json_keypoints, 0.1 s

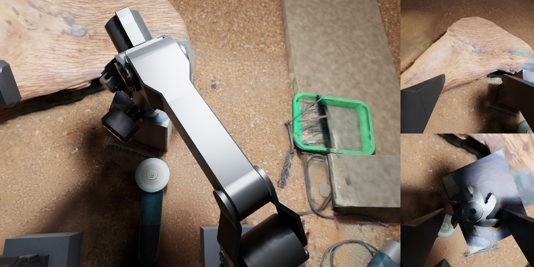R 345 -20 240, 17 21 -96, 77 -64 -1, 86. L 353 230 369, 74 -1 -67, 0 -100 1, 86. Camera 136 -82 750, 27 -11 -96, -3 -99 11
{"right": {"points": [324.5, -45.3, 355.3, 303.9, 13.9, 240.1, 385.4, -53.9, 239.4]}, "left": {"points": [263.9, 230.5, 449.9, 352.8, 176.9, 369.6, 352.5, 282.8, 368.5]}}

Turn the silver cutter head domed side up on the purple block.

{"right": {"points": [323.9, -45.5, 355.8, 319.7, 0.4, 240.4, 369.4, -40.6, 240.3]}}
